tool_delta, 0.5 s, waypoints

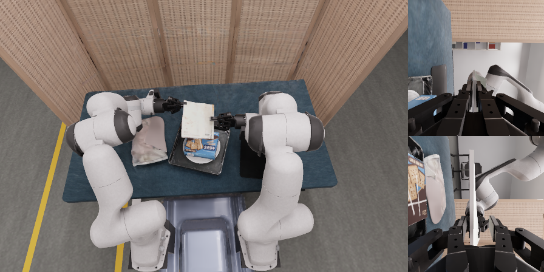R 27 1004 622, -100 0 4, 0 -100 0, 34. L -121 1012 728, 100 0 3, 0 -100 0, 6. Camera 1209, -2 88 47, 100 2 0

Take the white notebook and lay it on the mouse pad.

R494493501500502499466 L500500500500500500494
